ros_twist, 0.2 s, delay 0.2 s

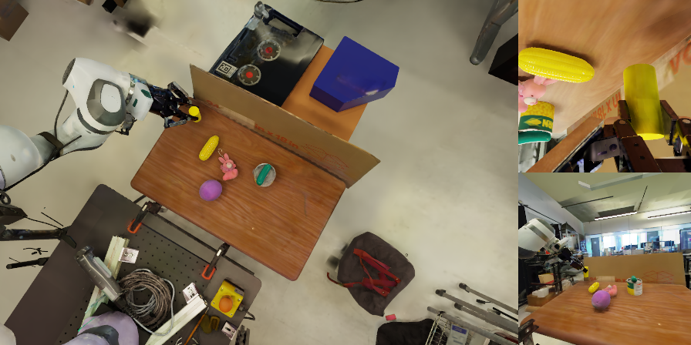R 656 176 92, 36 -61 -71, 86 51 0, 30. Camera 461 -167 1056, 15 8 -98, 54 -84 1

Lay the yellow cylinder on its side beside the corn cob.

twist: {linear: {x: -0.020, y: -0.008, z: 0.022}, angular: {x: 0.28, y: 0.15, z: -0.05}}
gripper: {position: 0.000}
